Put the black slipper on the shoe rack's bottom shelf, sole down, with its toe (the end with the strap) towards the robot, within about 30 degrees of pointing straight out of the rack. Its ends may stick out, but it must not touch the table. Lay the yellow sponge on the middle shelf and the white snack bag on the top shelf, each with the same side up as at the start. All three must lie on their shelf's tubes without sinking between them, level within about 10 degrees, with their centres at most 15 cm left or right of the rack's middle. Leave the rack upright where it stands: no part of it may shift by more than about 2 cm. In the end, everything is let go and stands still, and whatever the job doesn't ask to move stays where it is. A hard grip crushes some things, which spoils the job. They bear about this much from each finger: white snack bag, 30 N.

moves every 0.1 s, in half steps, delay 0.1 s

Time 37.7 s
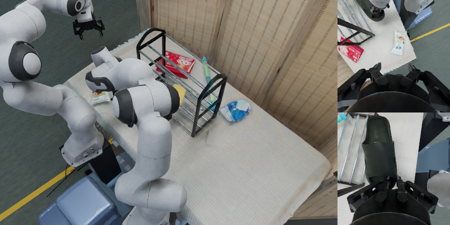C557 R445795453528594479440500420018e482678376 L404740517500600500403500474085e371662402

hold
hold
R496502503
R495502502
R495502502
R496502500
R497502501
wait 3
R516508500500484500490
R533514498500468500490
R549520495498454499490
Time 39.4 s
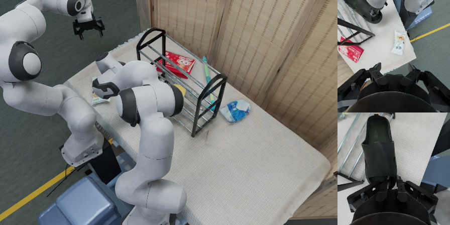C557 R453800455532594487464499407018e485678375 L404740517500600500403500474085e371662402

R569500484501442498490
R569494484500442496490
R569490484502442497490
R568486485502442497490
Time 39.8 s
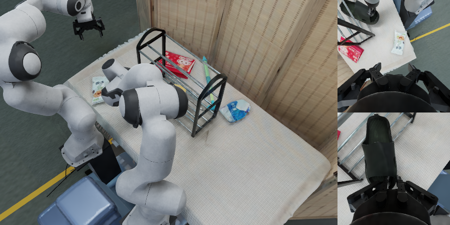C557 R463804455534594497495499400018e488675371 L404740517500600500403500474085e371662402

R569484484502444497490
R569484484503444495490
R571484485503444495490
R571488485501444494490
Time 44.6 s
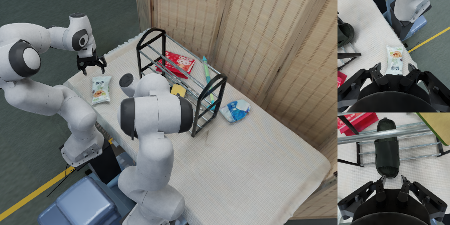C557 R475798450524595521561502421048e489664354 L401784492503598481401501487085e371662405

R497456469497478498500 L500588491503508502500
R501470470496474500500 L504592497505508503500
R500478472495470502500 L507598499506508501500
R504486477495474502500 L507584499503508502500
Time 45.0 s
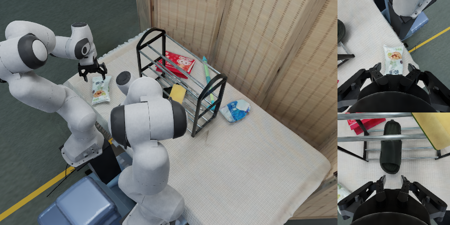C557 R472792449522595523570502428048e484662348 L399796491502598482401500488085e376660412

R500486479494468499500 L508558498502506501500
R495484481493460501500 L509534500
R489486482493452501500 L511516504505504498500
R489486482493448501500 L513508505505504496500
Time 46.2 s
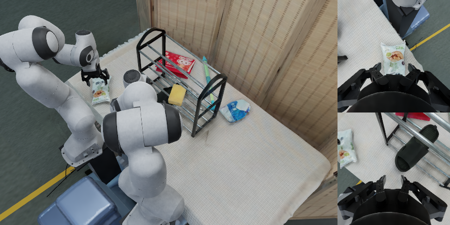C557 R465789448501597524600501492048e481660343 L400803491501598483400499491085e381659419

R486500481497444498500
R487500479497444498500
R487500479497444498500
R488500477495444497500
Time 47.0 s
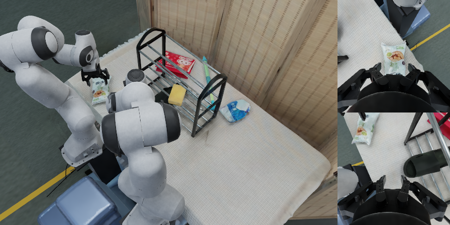C557 R460790447492597521594500534048e480660343 L401803491502599483400500491085e380659419

R503498483496496500500
R503498483
R503498486
R504496489
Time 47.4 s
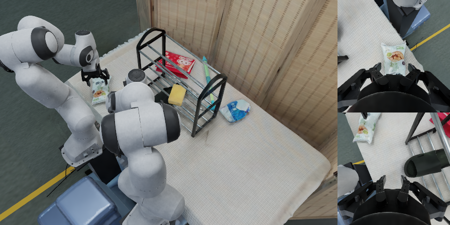C557 R460790446492598520593501536048e480660342 L401803491502599483400500491085e380659419

R502498492
R501500494
hold
hold
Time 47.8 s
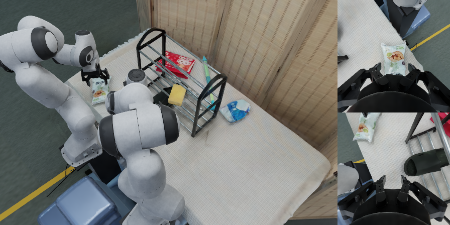C557 R461789444492598519593500536048e479660341 L401803491502599483400500490085e380659419

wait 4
L501520498
L500542496
L500562496
L498578499
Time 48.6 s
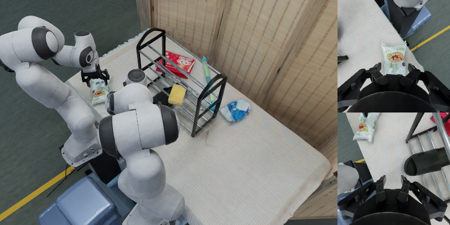C557 R461789444492598519593500536048e479660341 L401804490504598483401502489085e382659420

L493578505501504507500
L487574511501506510500
L482566515502506513500
L479562518504506514500
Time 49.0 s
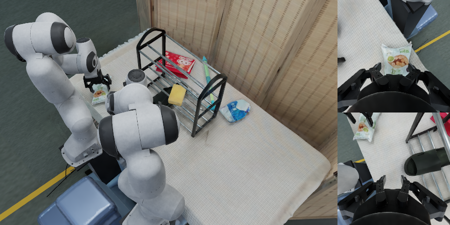C557 R461789444492598519593500536048e479660341 L403815488508598481401506487085e394660430

L479546521504508514500
L481530521504508514500
L508518518503496511500
L536510518502484508500
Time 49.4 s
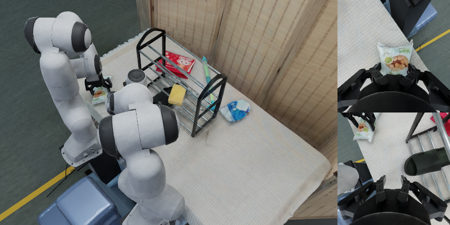C557 R461789444492598519593500536048e479660341 L403819488506598481401503488085e405661436

L559508513502474508500
L577508509502468508500
L584510506502468508500
L576510504502470508500
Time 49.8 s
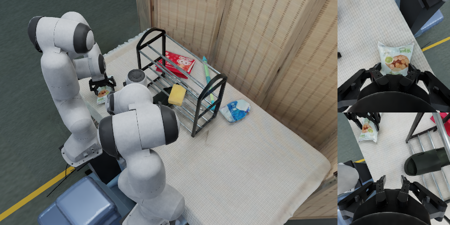C557 R461789444492598519593500536048e479660341 L412819489508598482404503474085e408662436

L562510505502474508500
L537510507502482508500
L529510509502486508500
L524510511502488508500
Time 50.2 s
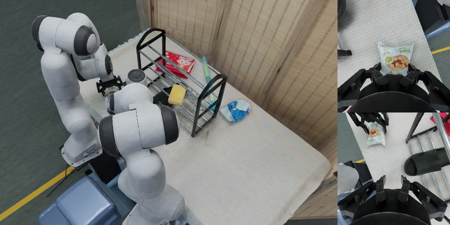C557 R461789444492598519593501536048e479660341 L419819488509598482407503464085e410662435

L525510512502488508500
L525512512502488508500
L525512512502490508500
L524512511502490508500
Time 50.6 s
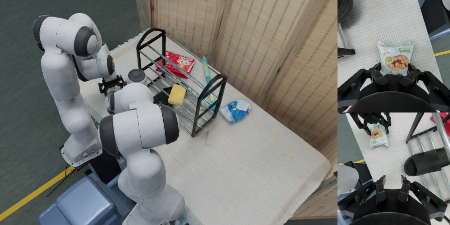C557 R461789444492598519593501536048e479660341 L423819487510598483409502459085e411662435

L524512511502490508500
L519512511503492506500
L513512510503494506500
L508512511505498507500
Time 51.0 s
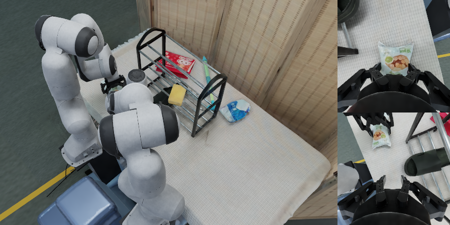C557 R461789444492598519593501536048e479660341 L426819487511598483411502455085e412662435

L503510511504498509500
L503510511504498509500
L503510511504500509500
L501510510503500506500
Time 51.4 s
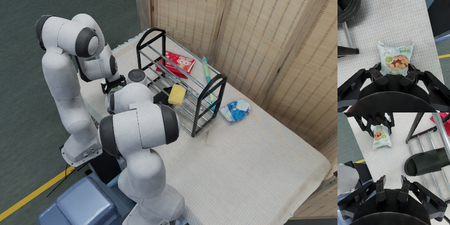C557 R461789444492598519593501536048e479660341 L426819488511598483411502454085e413662435

L500508509502500505500
L498506508
L498504508
L497502505
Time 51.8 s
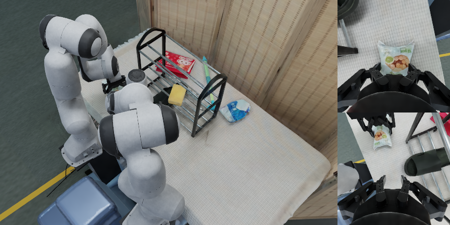C557 R461789444492598519593501536048e479660341 L427820488508598484411500454085e415663435

L497502505
hold
hold
hold
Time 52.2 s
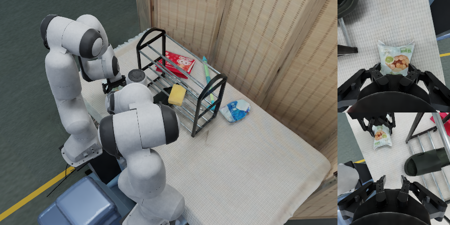C557 R461789444492598519593501536048e479660341 L427820489508598484411499454085e416663436

hold
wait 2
R500500500501500498492 L497472501
R500500500501500498492 L497444501
R500500500501498498494 L500416500
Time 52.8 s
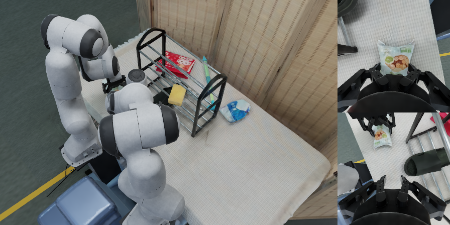C557 R461789445492598519593501536040e479660341 L425819490504599485411497455085e412662435

L508398491499498493500
R480496519499500497500 L515386481496498486500
R460490539500500496500 L512382479495496484500
R445488554502502497500 L504388481496498486500
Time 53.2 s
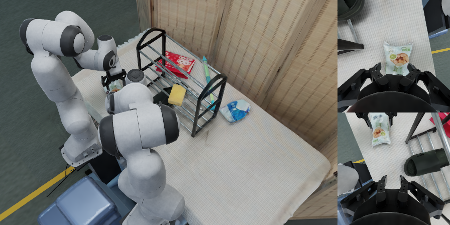C557 R460789446494598520593498536040e480660343 L426807493503599485411496455085e397659429

R431496567 L494400506497500489500
R428508572499500502500 L485414531497502494500
R431516569 L479428546
R432530565493498505500 L467444559496504503500
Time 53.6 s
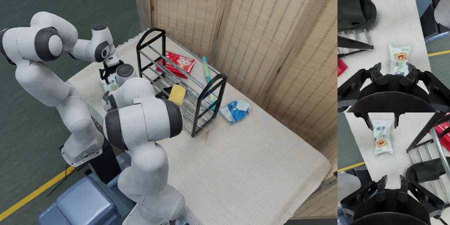C557 R451787454496597524593495536040e482662348 L427796496509599485411501454085e385659422

R431540562492496507500 L457456568496508503500
R432544556490496506500 L450466568495508504500
R443564541489496503500 L445480573495508504500
R452580528490498501500 L448492576495508504500
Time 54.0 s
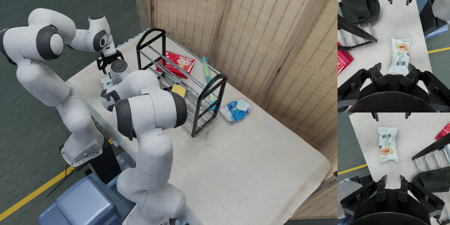C557 R441790462492597523593499538040e486667359 L423789507508599487410502456085e386659424

R462588518491498500500 L451498571494508503500
R475568511492498498500 L447518569495510504500
R484544512 L446532564495510504500
R493520512 L445540556495508504500
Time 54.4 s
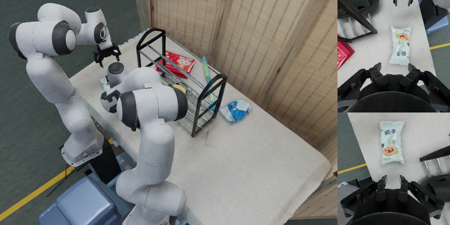C557 R436800463491598519592501539040e487672369 L417789518509599487409503458085e395659430

R498508512 L456532537495506504500
R500504509 L466536524497506505500
R499504506 L473536512498504503500
R498506503 L479536504
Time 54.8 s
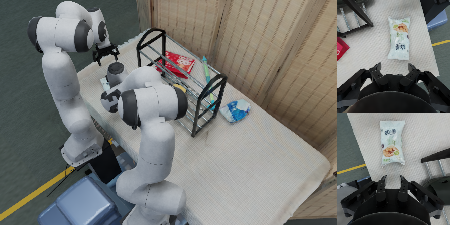C557 R436801465491598519592501539040e487674371 L414795524506599486408500460085e408662437

R499506502 L481534501
R500504500 L481530501
R503504499 L481524501
L483520502
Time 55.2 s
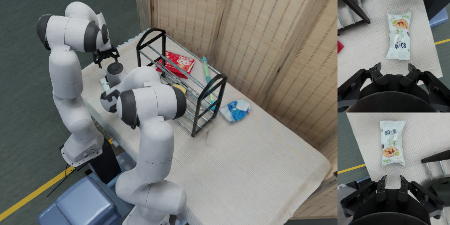C557 R435802465492598519592500539040e486674371 L413801525505599486408499461085e414664441

L483516502
L485514503
L486512501
L486506501
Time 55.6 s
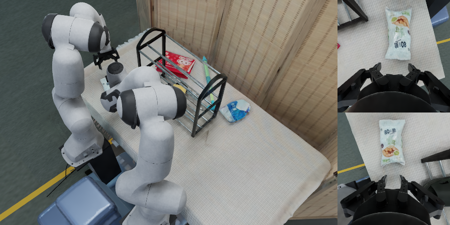C557 R436802465492598519592500539040e486674371 L412803525505599486408499461085e416666443

L487502499
L487496499
L488494500
L488494500
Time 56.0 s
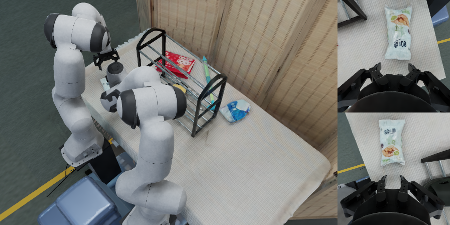C557 R436802465492598519592500539040e486674371 L412805525505599486408499461085e417666444

L488494500
L489494499
L495494497
L500494496
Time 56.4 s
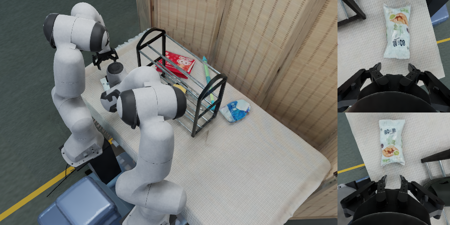C557 R436802465492598519592500539040e486674371 L410805526505599486408499461085e417666444

L506496494
L507496495
L507496495
L503496495
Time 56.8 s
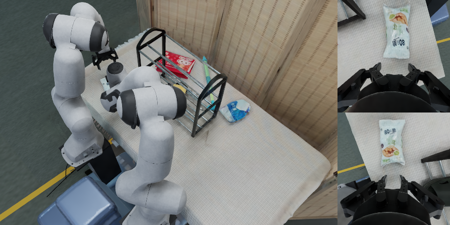C557 R436802465492598519592500539040e486674371 L410804526505599486408499462085e416666444

L501496494
L501498494
L499500493
L498502495
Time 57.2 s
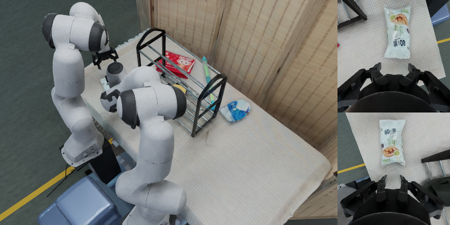C557 R435802465492598519592500539040e486674371 L411804526506599486408500461085e416666444

L497502496
hold
hold
hold
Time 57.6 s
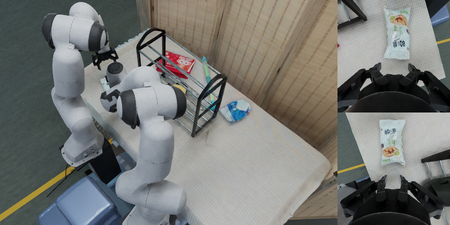C557 R435802465492598519592500539040e486674371 L411804525506599486408500461085e416666444

hold
R494526506 L492528502499500502460
R489554512 L485556506499498502460
R481582517 L479582509499498502460
R472602526501498503500 L469604515500500504468
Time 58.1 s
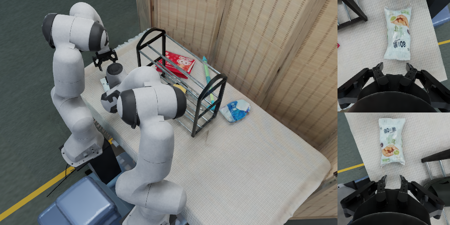C557 R436805465494598518592498539040e486676374 L411807524509598485409502460063e417668446

R471584527 L471586518502502508477
R473572528502498505500 L481576517502502508486
R479560529502500505500 L492564514504504509495
R484540528504500505500 L498546515504504505500
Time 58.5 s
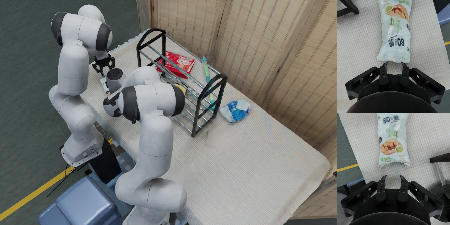C557 R434815466493598517592499540040e486682380 L408817523509598484409501459040e420672452

R485526523504500505500 L497532517504504505500
R485516519505500503500 L495522518504502505500
R487510515 L495520518504502505500
R488510514 L495518518504502505500
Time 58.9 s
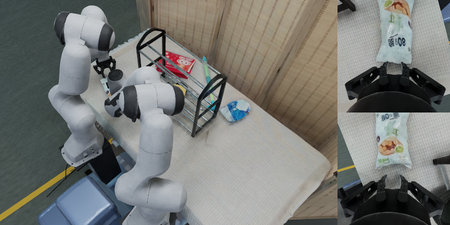C557 R433818467493598517592500540040e485684382 L409819523509598484409501459040e422673454

R489510512 L493520517504502505500
R485510523 L496518511503502506500
R481510533 L496516503
R485506531 L498508499
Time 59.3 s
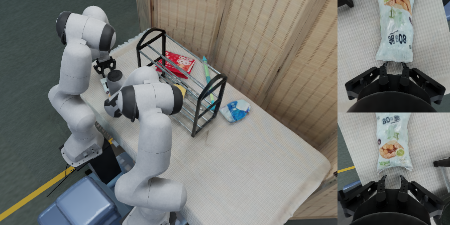C557 R432819469492598519592500540040e484686383 L408821524507599485409500460040e423674455

R489504528 L505506491
R493504526 L508506482
R495502520 L508506482
R494500522 L512508475
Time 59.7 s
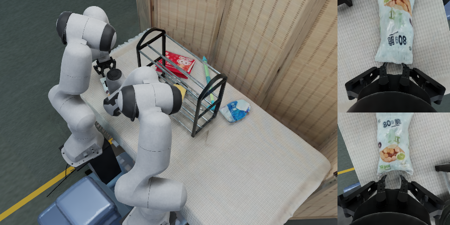C557 R430820472491598519592500540040e484687385 L408821524507599485408500460040e423674455

R493498526 L513508468
R492496527 L515508465
R490496531 L518510460
R489496535 L519510453
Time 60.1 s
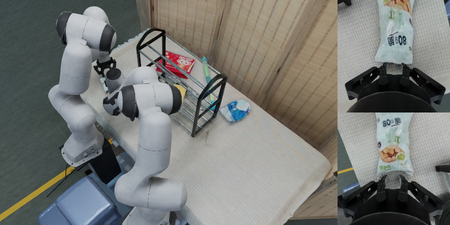C557 R430820472492598518592500540040e483688385 L408821524506599487408500460040e423674454

R487494539 L522510448
R487494539 L522510448
R487492536 L522510448494500499500
R487492536 L522510448492498498500
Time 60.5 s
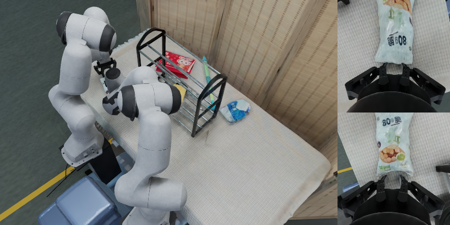C557 R430821472493598518592499540040e483688386 L408821524505599489408500461040e423674454

R488490537 L522510448492498498500
R488490537 L522510448492498498500
R488490537 L522510448492498498500
R488490537 L522510448492498498500
R488490537 L522510448492498498500
R488490537 L522510448492498498500
R488474537 L523492446492498498500
R491458536 L524476445492498498500
R499432531503496504500 L527448440492494498500
R508408527503494504500 L531424433490492497500
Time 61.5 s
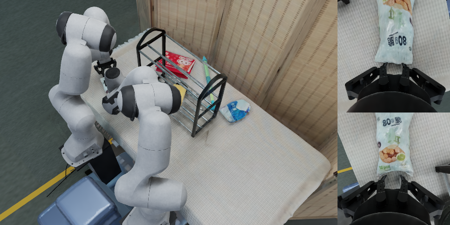C557 R430820473494598518592499540040e484688385 L408820525504599490408500461040e423673452

R532380513502486505500 L544396414490484494500
R555362501503480504500 L558378397489478491500
R548388497503484504500 L557404394486480488500
R564390481503478504500 L570408376486474483500
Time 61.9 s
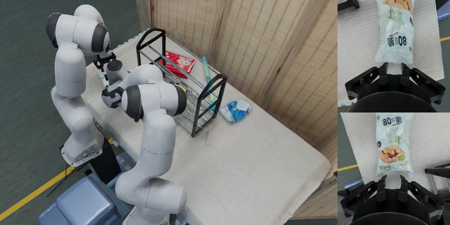C557 R435806474492598517589499546040e489682380 L410805525500600493411497455040e414666442

R540422481503484504500 L558444381484480484500
R550414473502478505500 L564434371483476486500
R557400468503474504500 L570422363485474487500
R541412477503478504500 L562436377484478488500
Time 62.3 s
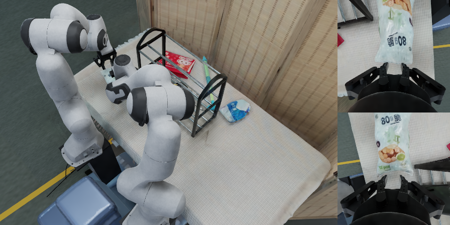C557 R444797470490598515584500554040e494675371 L414795518503600493416498446040e398660431

R548400476505476503500 L569422373487476486500
R531386474504480505500 L559404375486480488500
R510406478504484505500 L548426387487486490500
R503392479505486503500e455448413 L544410389489488491500
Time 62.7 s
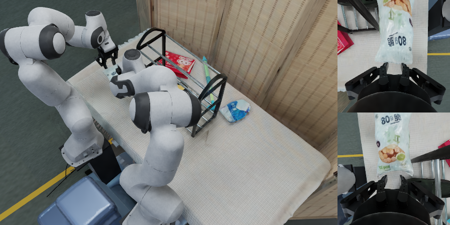C557 R453787467489598514579501561040e496670362 L419785512506599492421500439040e385659422

R480378478505494503500 L533398397490494494500
R464358475506498506500 L523382398489500496500
R455344475507506504500 L522368404490506497500
R448340473509510500500 L520364408490510497500
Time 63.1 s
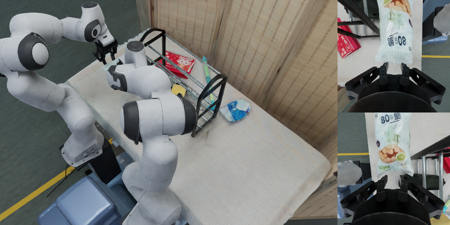C557 R455770463487598512579503562040e487663349 L420768507508599492422502438040e374661409

R461340464509512500500 L532366399489512499500
R473342458509510500500 L543372391489512499500
R499350449511508501500 L564384378488510500500
R500390468512504502500 L557426390487504499500
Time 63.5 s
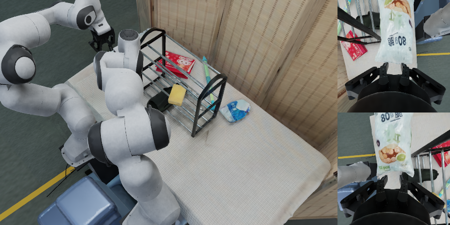C557 R454753456489599512582502557040e471659335 L422749503508599493418503443040e367664401

R512398463511504504500 L566432386485504498500
R523412458510504506500 L580438382483502497500
R538414453509504508500 L597430376483504497500
R523438467509502508500 L580448391485502498500
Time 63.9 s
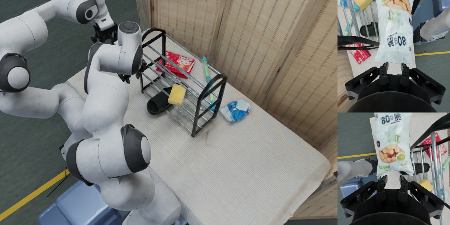C557 R462736448492599513584499554040e459661321 L431736495508599493416503446040e365666397

R527440469509504508500 L587446393485504498500
R531442469509506509500 L594444394485504498500
R537448470509508509500 L601446398485506498500
R541452475510508510500 L605448403486506501500
